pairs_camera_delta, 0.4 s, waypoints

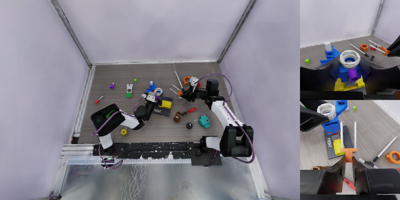R 213 -36 915, -81 -22 55, 49 -77 41, 18. L 50 -49 904, 41 -88 25, 90 34 -27, 54. Camera 956, -3 -49 -87

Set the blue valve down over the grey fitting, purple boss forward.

R: position x=+0 y=+0 z=+0 rotation rx=+0.0 ry=-0.1 rz=+0.0 grip=-18 | L: position x=+3 y=+2 z=-1 rotation rx=+0.4 ry=-0.4 rz=+1.1 grip=-41
